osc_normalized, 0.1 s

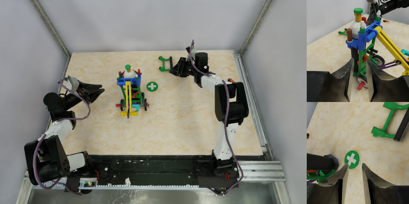R 506 -118 125, 63 69 -35, 42 -68 -59, 24. L 317 227 244, 58 -81 9, -82 -58 1, 23. Camera -158 -46 946, 49 4 -87, 1 -100 -4

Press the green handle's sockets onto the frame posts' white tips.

[0.067, -0.040, -0.023, -0.019, 0.039, -0.060, 0.47, -0.007, -0.004, -0.004, -0.002, 0.005, -0.004, 0.51]
